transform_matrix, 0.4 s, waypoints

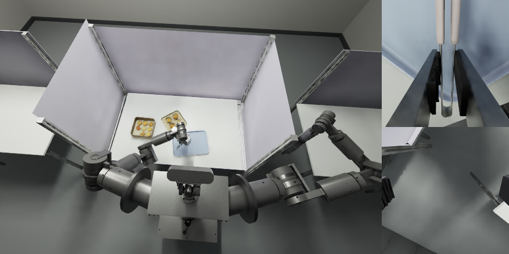R 291 -608 371, 1 0 -100, 64 -77 1, 96. L 394 104 70, -4 2 -100, -55 -83 0, 12. Camera -146 -4 1428, 46 2 -89, 7 -100 1
right matrix: 0.767 0.642 0.014 0.291 0.642 -0.767 -0.003 -0.608 0.009 0.012 -1.000 0.371; gripper: 0.096
left matrix: 0.832 -0.553 -0.045 0.394 -0.552 -0.833 0.025 0.104 -0.051 0.004 -0.999 0.070; gripper: 0.012

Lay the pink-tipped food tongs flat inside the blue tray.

left matrix: 0.548 -0.836 -0.025 0.410 -0.835 -0.549 0.036 0.054 -0.043 0.001 -0.999 0.043; gripper: 0.000
